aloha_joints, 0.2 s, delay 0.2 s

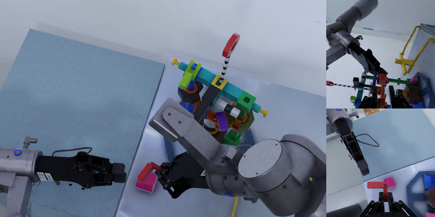R joints 67 38 -66 -114 81 67 3, 354 45 180, 9 62 -78, 94 -30 -14, 7. L joints -42 77 79 -105 40 -43 38, 329 118 180, 21 -98 4, -17 -8 -98, 21. Camera 104 -29 1031, 39 12 -91, 29 -96 0
[-0.738, 1.345, 1.384, -1.825, 0.697, -0.756, 0.660, 0.31, 1.178, 0.664, -1.145, -1.987, 1.416, 1.176, 0.049, 0.11]

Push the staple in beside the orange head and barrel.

[-0.742, 1.324, 1.383, -1.841, 0.672, -0.729, 0.620, 0.31, 1.183, 0.665, -1.149, -1.983, 1.416, 1.177, 0.052, 0.00]
